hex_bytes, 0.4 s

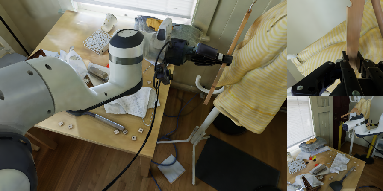R 236 388 352, 93 -11 -35, 26 87 42, 18. Camera 868, 1 85 52, 100 -1 0

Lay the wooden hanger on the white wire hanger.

7D5708807800800800FF8
